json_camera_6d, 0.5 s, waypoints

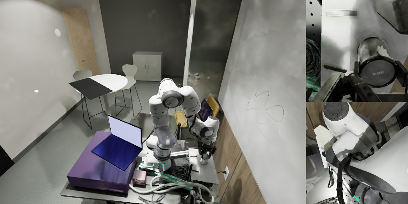R 414 433 1142, -4 93 37, 100 1 6, 58. Camera 1091, 0 -86 -51
{"arm": {"position": [0.414, 0.433, 1.142], "rotation": [-0.053, -0.370, 0.927, 0.998, 0.015, 0.063], "gripper": 0.058}}

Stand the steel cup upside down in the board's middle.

{"arm": {"position": [0.414, 0.448, 1.151], "rotation": [-0.038, -0.368, 0.929, 0.999, 0.021, 0.049], "gripper": 0.018}}
